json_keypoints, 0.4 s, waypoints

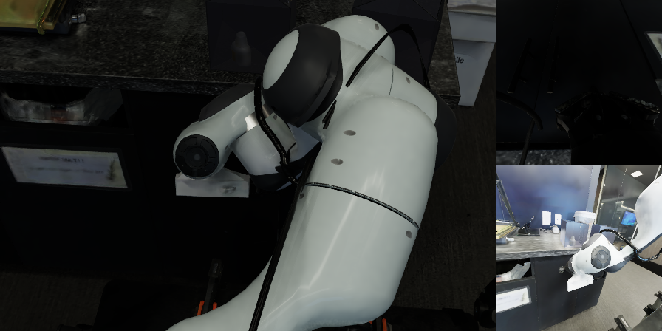R 702 206 242, 74 8 -66, -11 99 -1, 0. Camera -194 -9 1245, 63 11 -77, 15 -99 -1
{"arm": {"points": [613.1, 196.5, 322.0, 703.5, 195.6, 242.4, 701.3, 215.8, 242.2]}}

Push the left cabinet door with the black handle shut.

{"arm": {"points": [622.2, 199.4, 334.1, 712.1, 199.3, 254.0, 709.7, 219.2, 253.8]}}
